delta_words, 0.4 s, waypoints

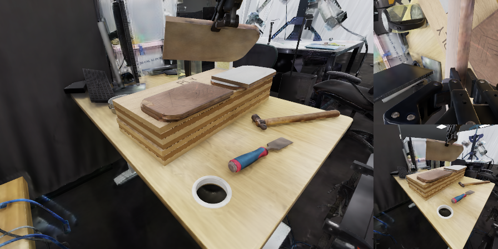R 71 12 495, -20 61 77, -1 78 -62, 15. Camera 357, -2 50 86, 100 4 0

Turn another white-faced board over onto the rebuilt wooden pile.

R left 4 down 73 near 41 tipaway 22 ccw 18 tipleft 4 close 15
